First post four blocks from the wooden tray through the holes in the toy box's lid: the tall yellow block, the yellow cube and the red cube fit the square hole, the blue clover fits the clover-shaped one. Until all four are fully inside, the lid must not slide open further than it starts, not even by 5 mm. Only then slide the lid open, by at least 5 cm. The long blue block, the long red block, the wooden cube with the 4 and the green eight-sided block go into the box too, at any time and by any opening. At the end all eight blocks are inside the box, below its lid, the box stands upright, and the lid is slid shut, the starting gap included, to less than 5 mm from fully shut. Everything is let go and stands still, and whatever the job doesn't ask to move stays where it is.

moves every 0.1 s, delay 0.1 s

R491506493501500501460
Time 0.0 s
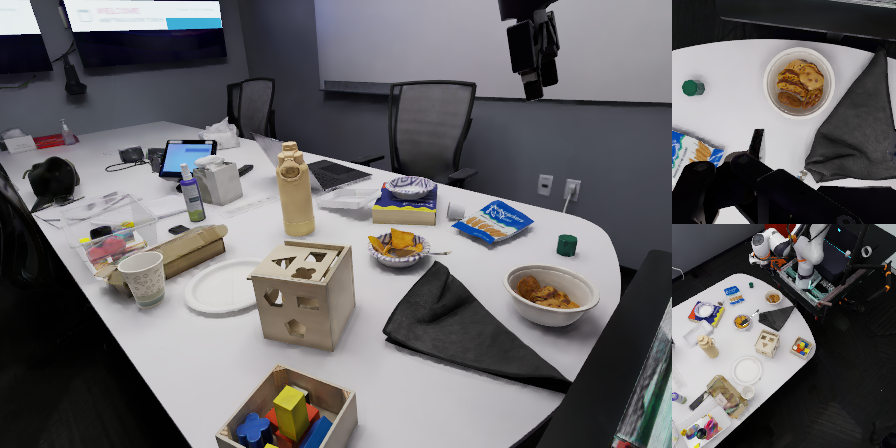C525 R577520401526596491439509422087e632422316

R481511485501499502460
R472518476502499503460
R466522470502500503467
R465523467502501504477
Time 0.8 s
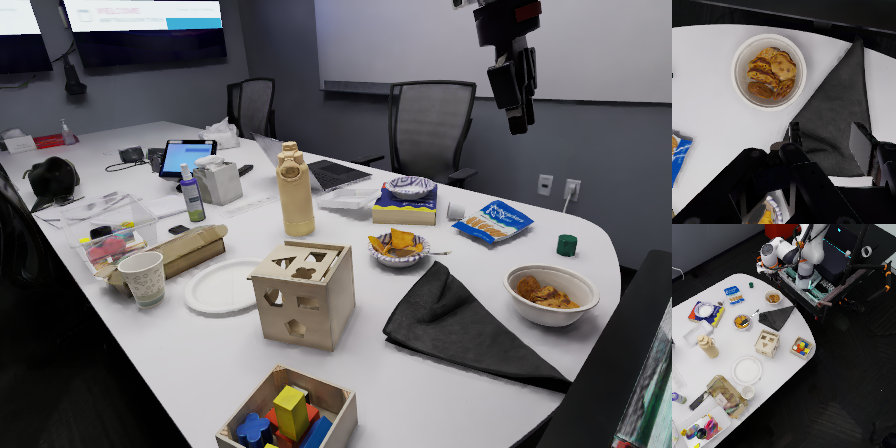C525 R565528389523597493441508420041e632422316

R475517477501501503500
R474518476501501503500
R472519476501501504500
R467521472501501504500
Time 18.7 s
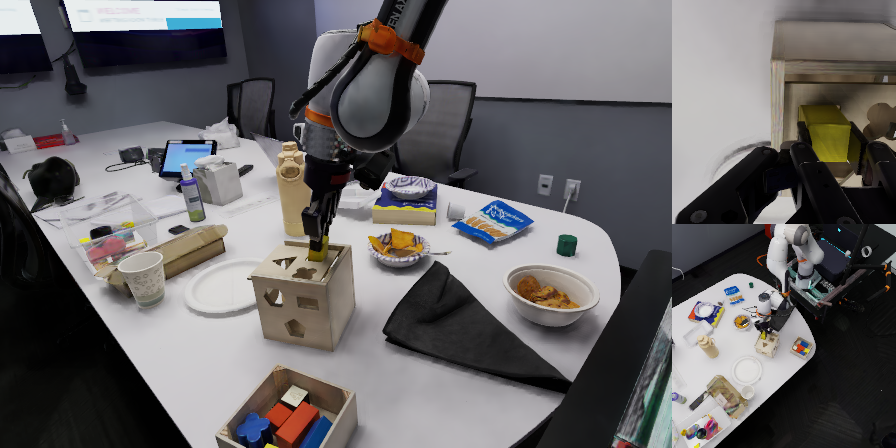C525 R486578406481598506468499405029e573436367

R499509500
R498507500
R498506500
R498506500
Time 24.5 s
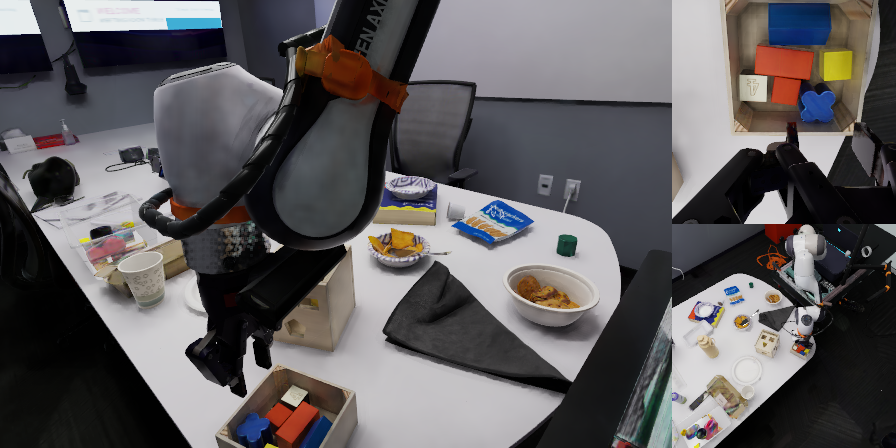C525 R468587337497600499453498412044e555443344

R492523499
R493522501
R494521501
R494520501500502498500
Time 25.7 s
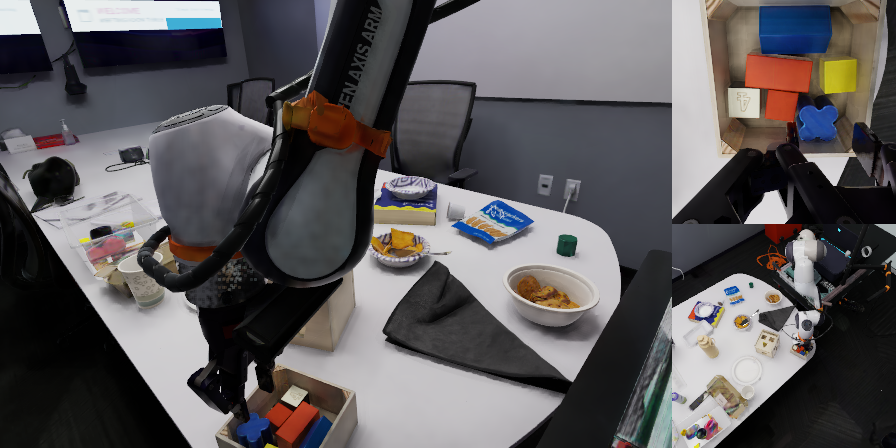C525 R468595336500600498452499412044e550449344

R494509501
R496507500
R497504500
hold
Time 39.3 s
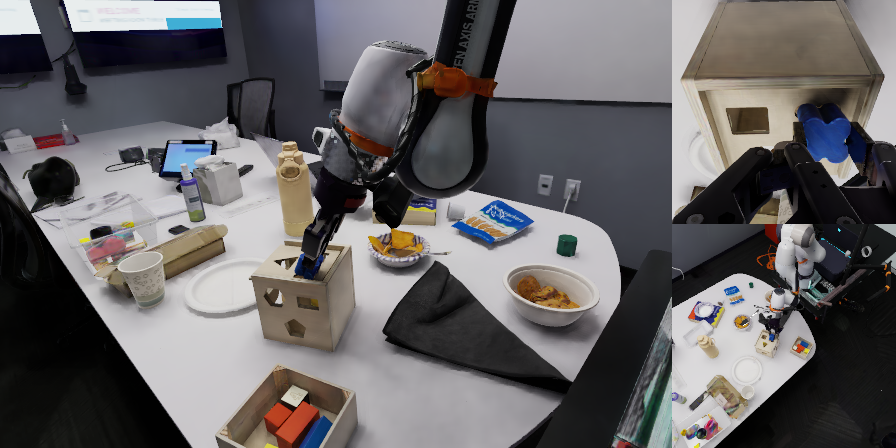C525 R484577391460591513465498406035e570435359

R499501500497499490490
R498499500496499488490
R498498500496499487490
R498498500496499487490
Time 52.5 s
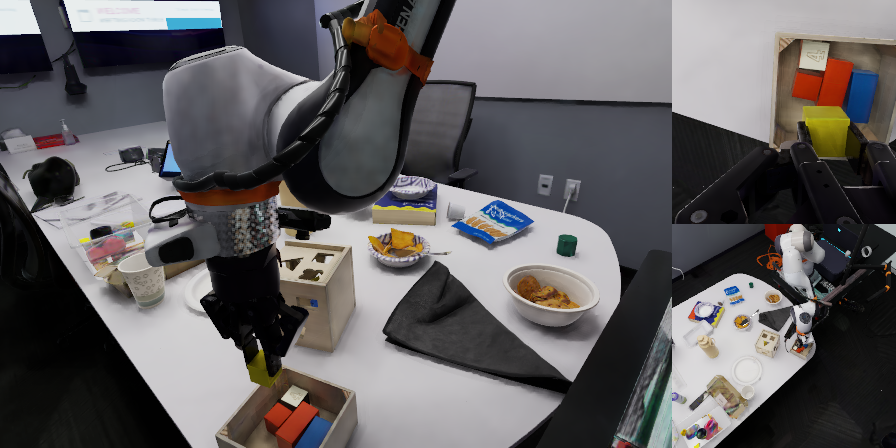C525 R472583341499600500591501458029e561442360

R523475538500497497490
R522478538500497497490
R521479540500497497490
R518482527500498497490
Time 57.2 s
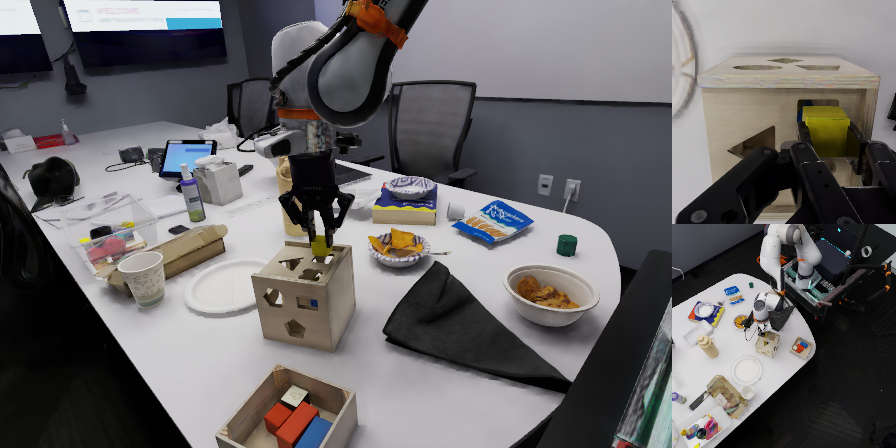C525 R488577405501600501594499466029e577440377

R499504500
R499504501
R498504501
R498503501
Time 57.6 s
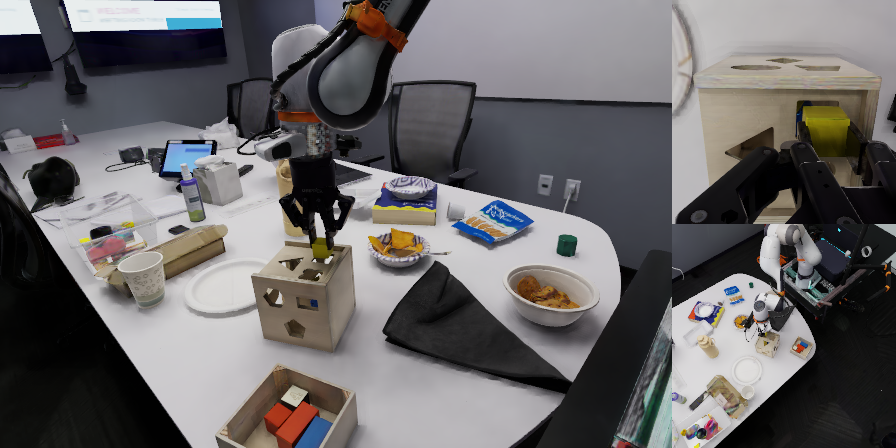C525 R488578405502600500594499467029e576441377

R498502500
R498501500
R498501500
R498501501
R498501501
R498501500
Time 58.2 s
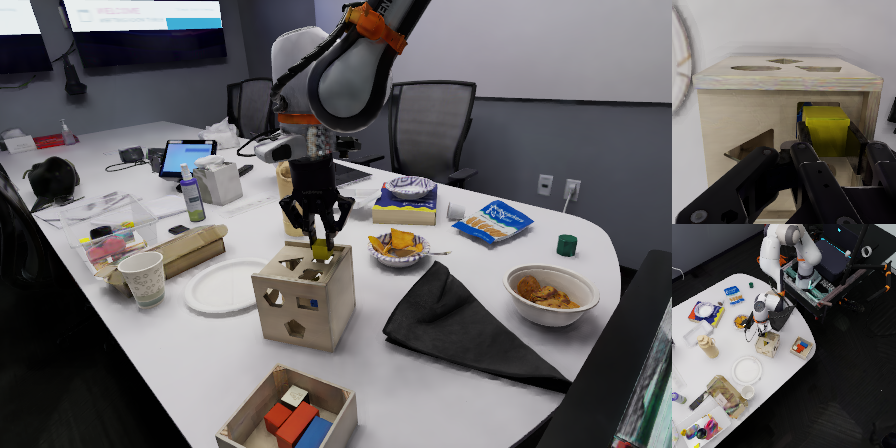C525 R488579405502600500595499467029e576441378

hold
hold
hold
hold
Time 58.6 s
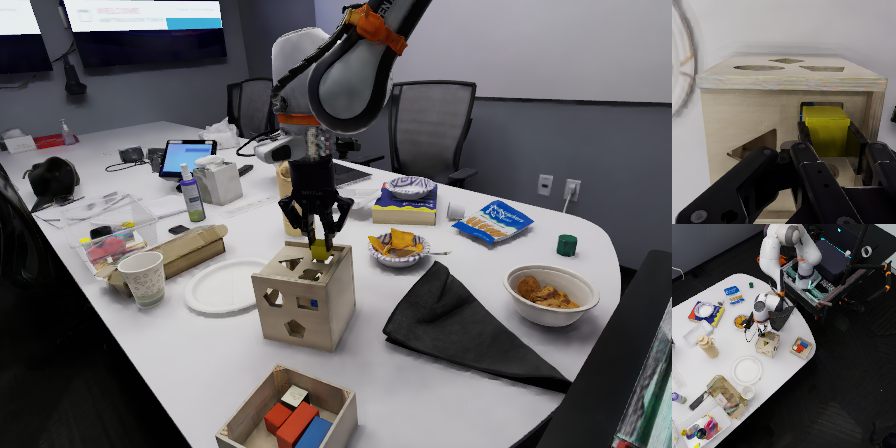C525 R487579405501600501595499467029e576441378

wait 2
R501501500
R501502500
R501504500
R501505499
R501506499
R503506498
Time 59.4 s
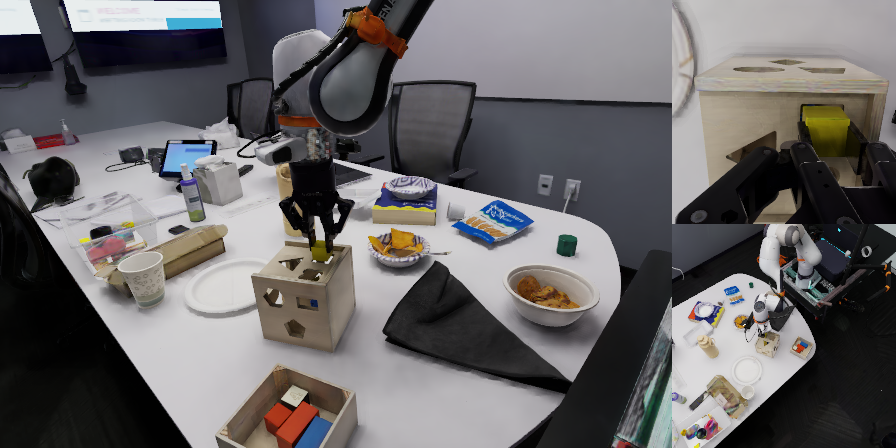C525 R487580405501600501595499467029e575442378

R505506497
R506505497
R506503497
R505501497
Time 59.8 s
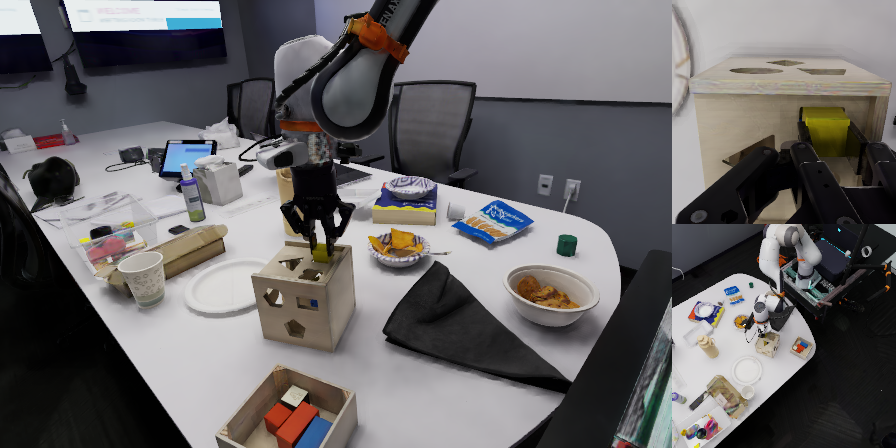C525 R488581405501600501595499467029e575442379

R504500497
R504500498
R504499498
R503499499
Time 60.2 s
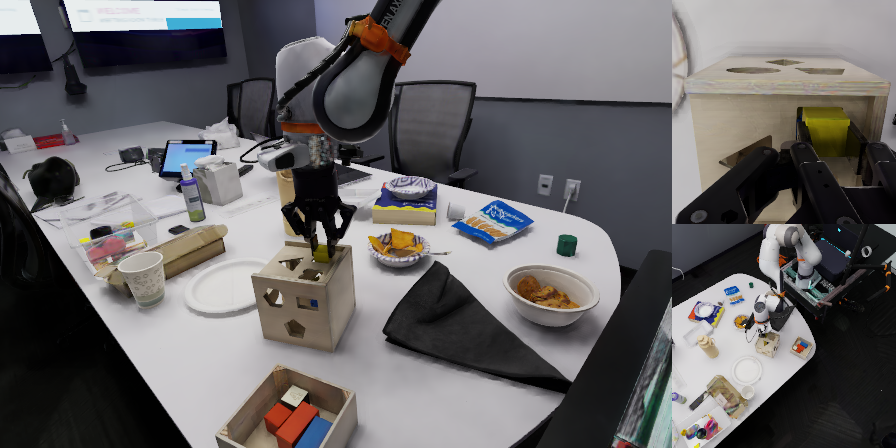C525 R488582405501600500594499467029e575442379

R503498499
R503498500
R503498500
R503497500
R503497500
R503498501
R502498501
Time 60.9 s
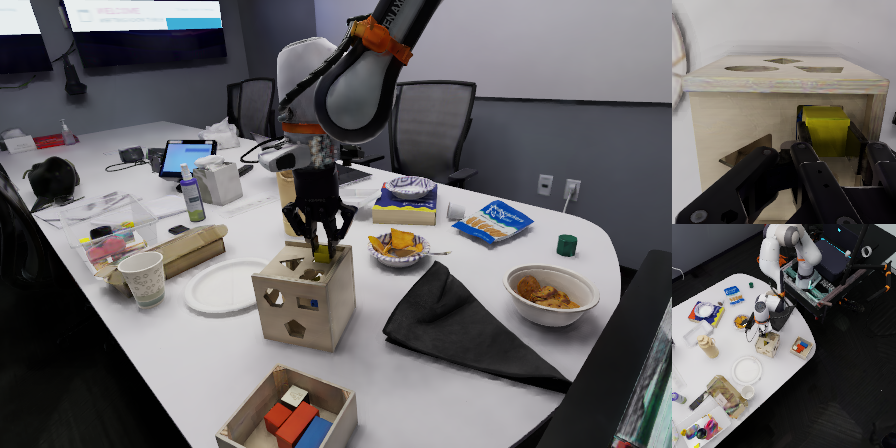C525 R489582404500600501594500467029e575442379

R502499500
hold
hold
hold
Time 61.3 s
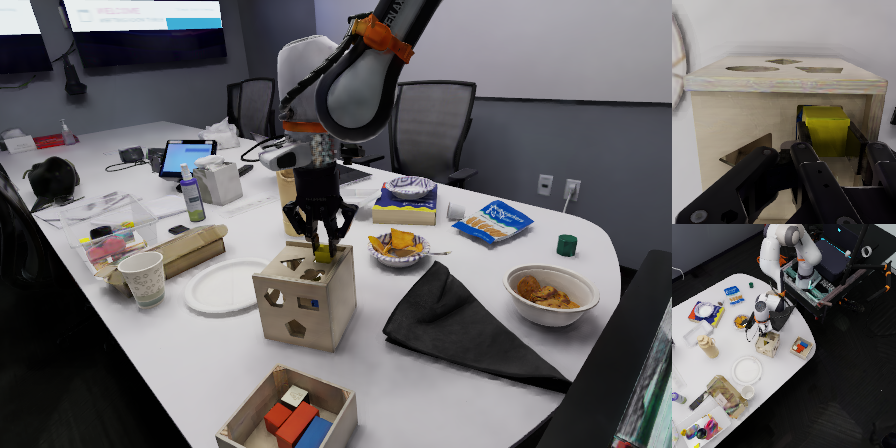C525 R489582405501600501594500467029e576442378

hold
R501501500499500499514
R500501500499500499514
R500501500499500499514
R499500500499500500507
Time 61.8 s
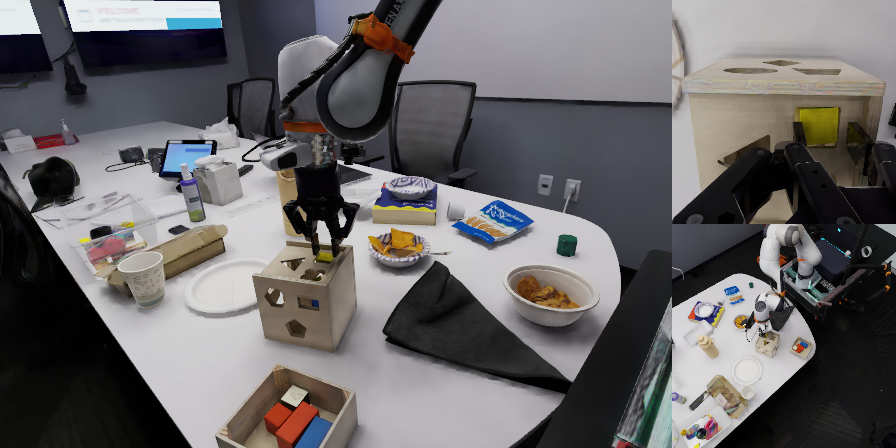C525 R490582405501600501594499467039e576442378

R497500499
R497500499
R497500499
R497500499
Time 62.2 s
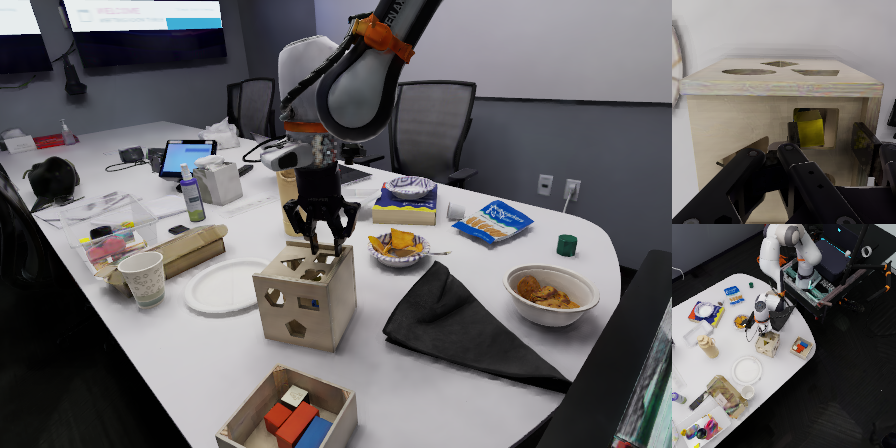C525 R490582405501600501594499467043e576442378

R497500499
R497500499
R498500500
R499490498
R499479496499501499500
R496474485500502500500
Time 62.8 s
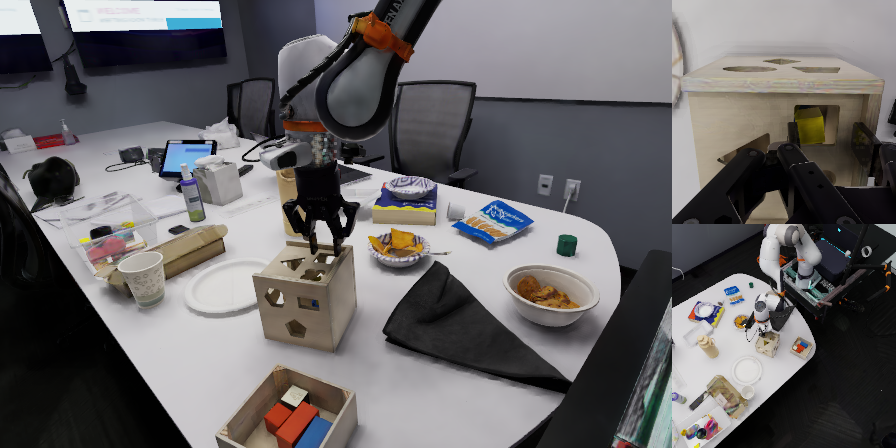C525 R489581404501600500594499467043e576441378

R493471475501502500500
R490479464502503501500
R491489456502505501500
R491497452502506501500
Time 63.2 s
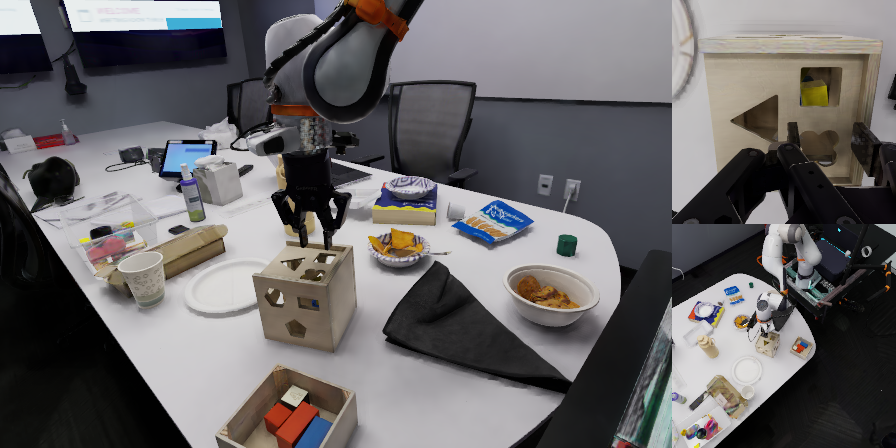C525 R485575398500600499594499465043e577439375

R491502451502506502500
R489503452502506503500
R489504454503506503500
R492503467503505503500
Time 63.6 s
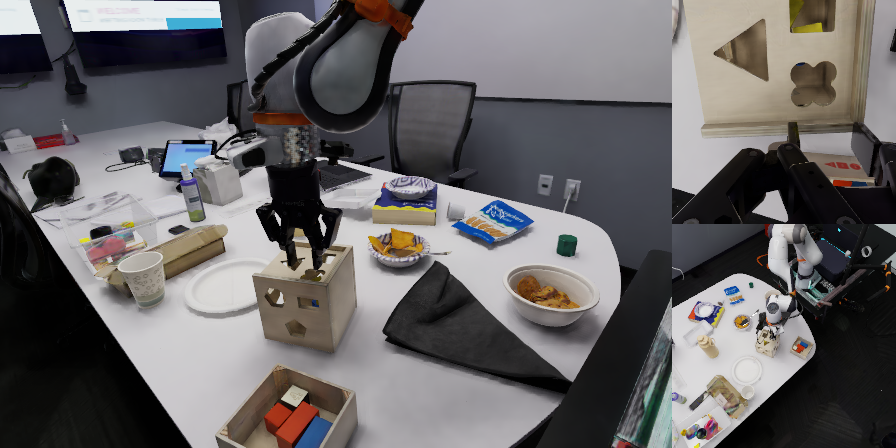C525 R482575382500600499592499461043e574438370

R492503468504505503500
R491503468504505503500
R490505464504506503500
R492504471504505503500
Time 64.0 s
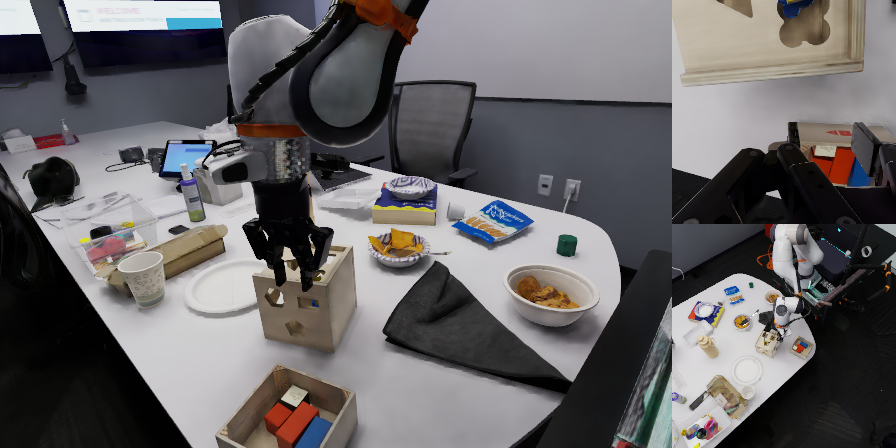C525 R479576370499600499590500457043e571438367

R491505470504504503500
R489506468505505503500
R487508464505505504500
R489508470504504503500
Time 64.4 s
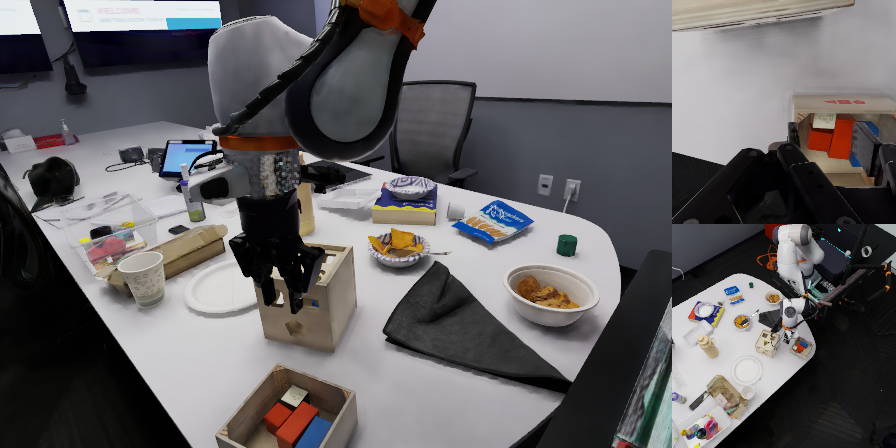C525 R476577359499600500588501453043e568438363

R488511468503504503500
R486513468503504504500
R484515468503505504500
R482521465502505504500
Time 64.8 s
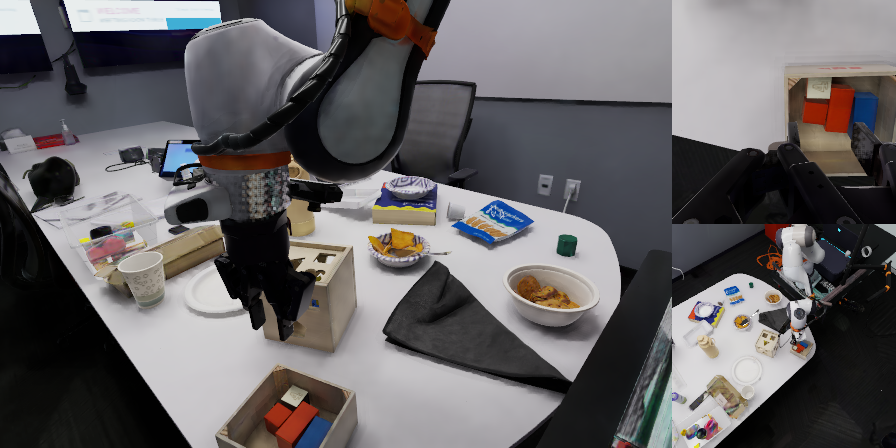C525 R474578348498600502586503449043e565438358

R480525464502504504500
R481524473502503504500
R483528480502503504500
R485529486502503504500
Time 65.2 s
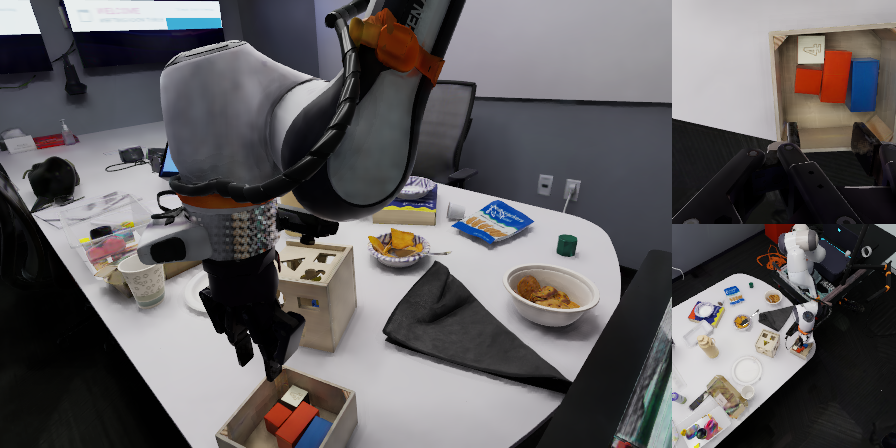C525 R471583337496600503584505446043e559441354

R486528490502503503500
R488524492502502503500
R489522495501502503500
R490520498501501503500
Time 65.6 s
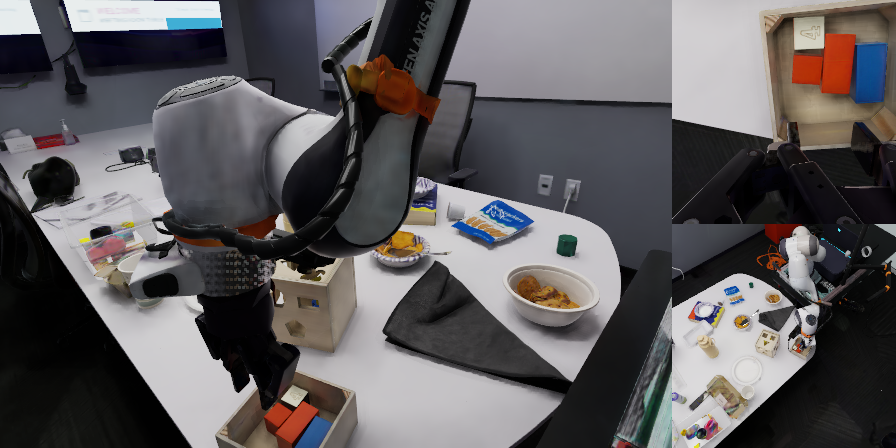C525 R470589334496600504583505444043e555445353

R492518499502501503500
R493517500502500503500
R493516499502500503500
R493516498
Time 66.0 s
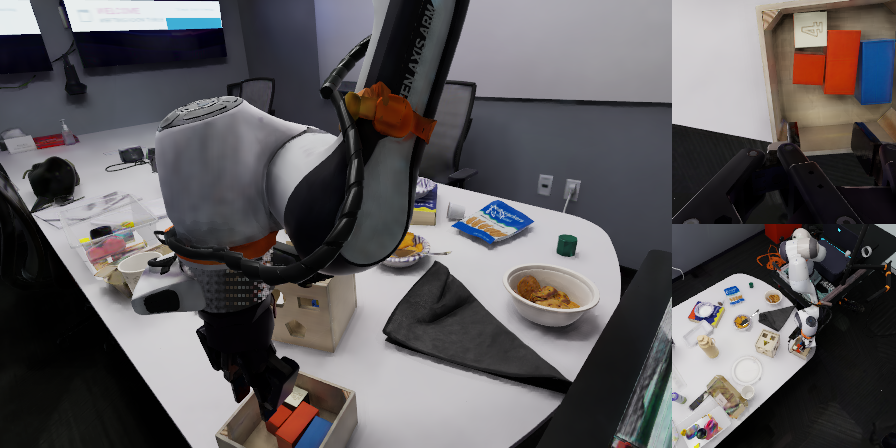C525 R469593333496600504582506443043e553448353

R493516499
R493513499
R493511499
R493508500
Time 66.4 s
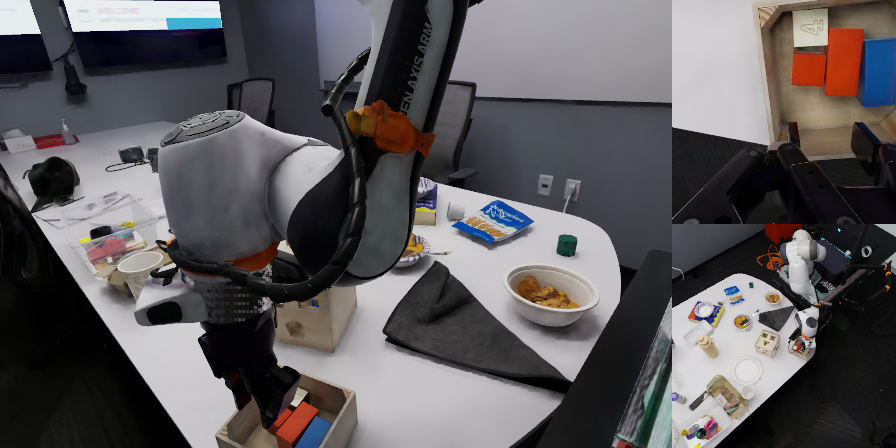C525 R469596333496600504582506443043e551449352

R494506500
R494506500
R494506500
R495505499
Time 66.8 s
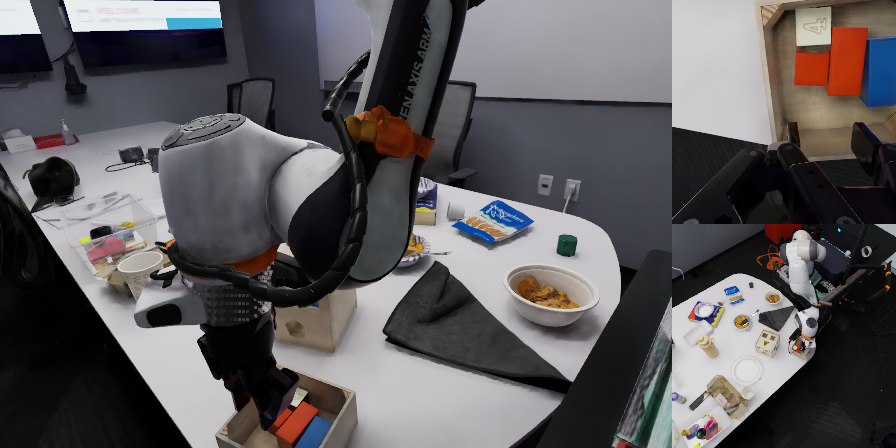C525 R469596333495600504582506443043e551450352

R497504499
R498502500
hold
hold
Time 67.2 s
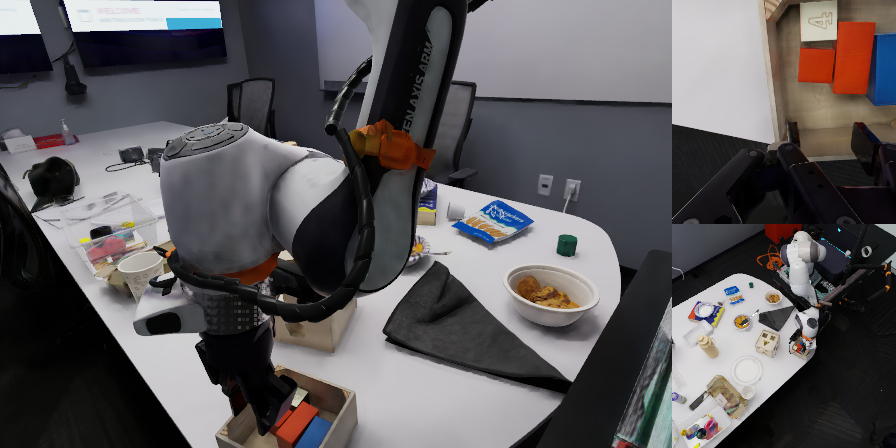C525 R467598333493600505582508443043e550451351

hold
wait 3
R500509500
R500518500
R500527499
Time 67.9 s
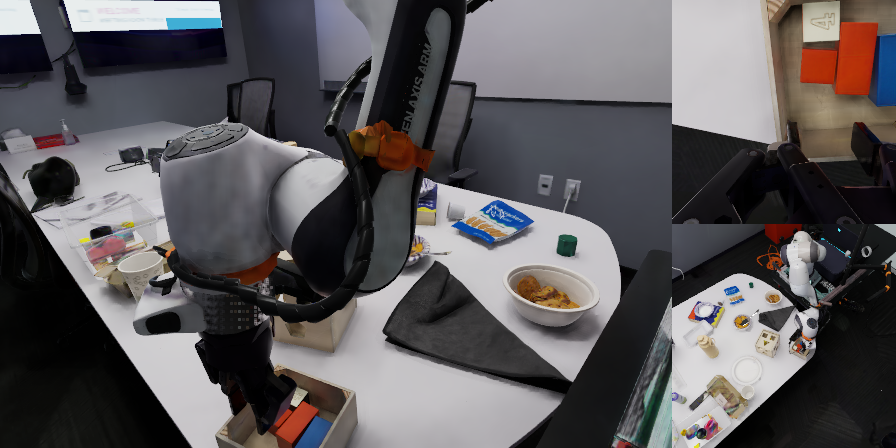C525 R467598333493600505582509443043e550451351

R499533499
R498529498
R496523499
R496517499
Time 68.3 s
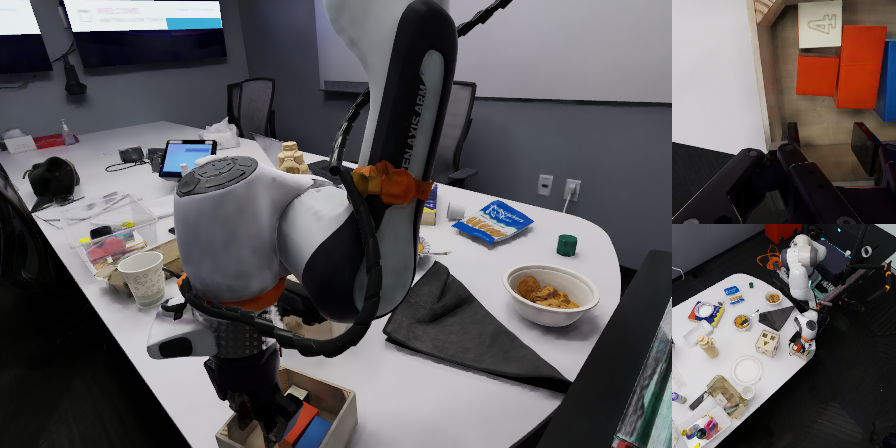C525 R468605333493600505582508443043e546456351

R495514500
R497509500
R499506500
R502504504
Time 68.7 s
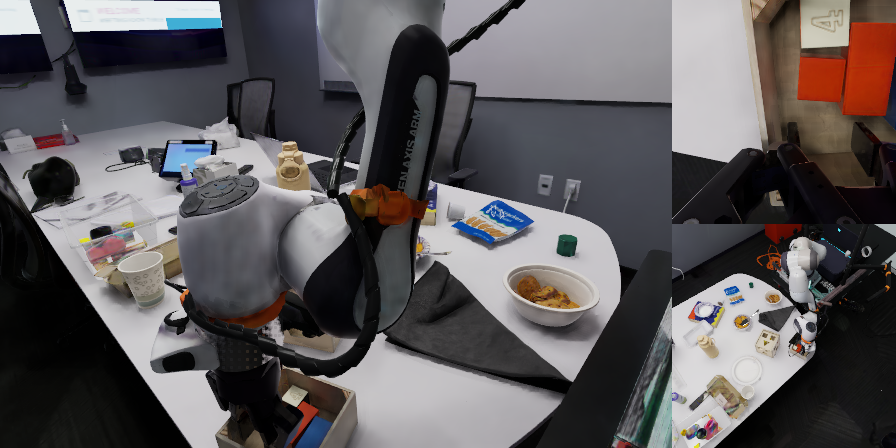C525 R468610333493600505582508443043e544459351

R503502507
R505501509
R506501510
R507500509
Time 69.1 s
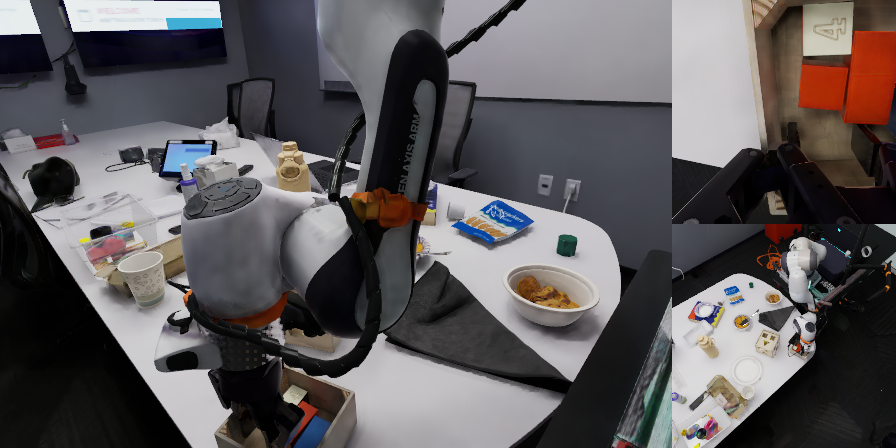C525 R468611334493600505582509443043e544460351

R508500509
R509499509
R510499510
R509498508
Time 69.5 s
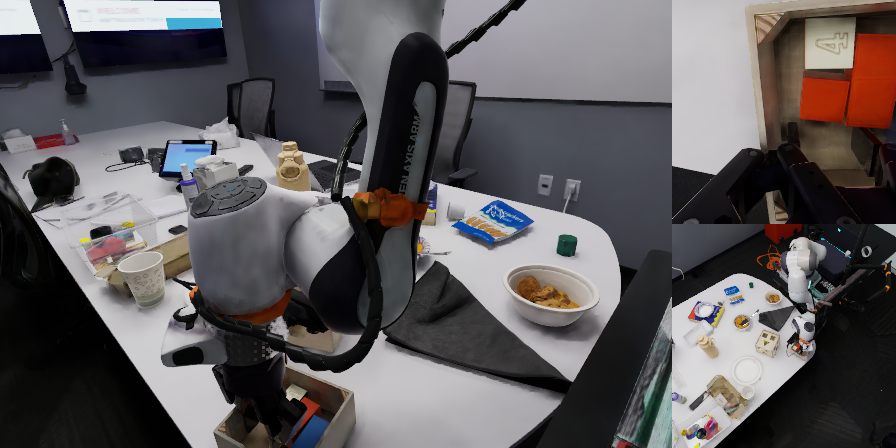C525 R468611337493600506582509443043e544460352

R508498506
R508497504
R508497503
R508497502
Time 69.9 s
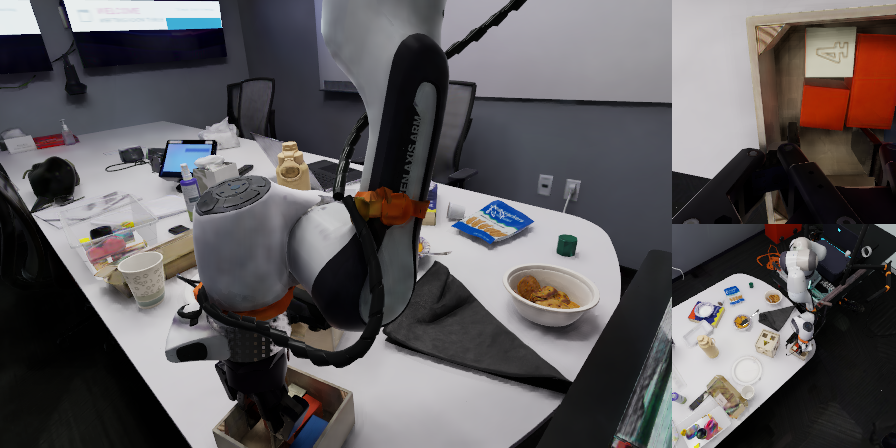C525 R469611338493600506581509443043e544460353

R507497502
R506497502
R505496501
R503495501
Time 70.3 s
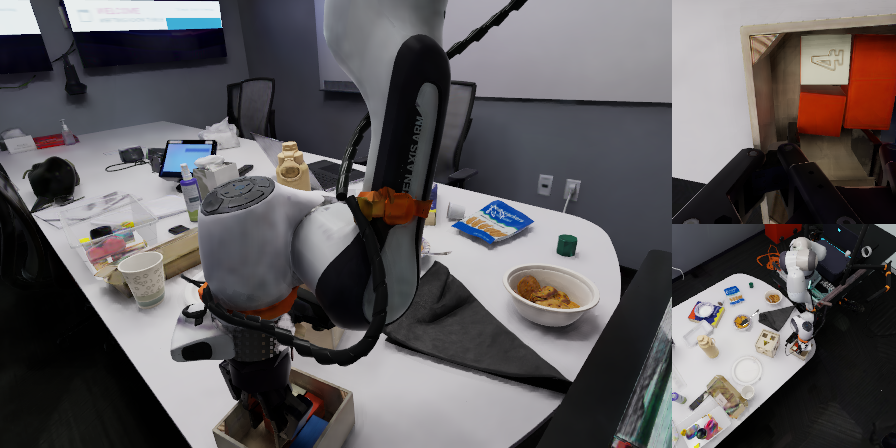C525 R470612338493600505581509443043e545460353

R502496499
R500497499
R500499498
hold
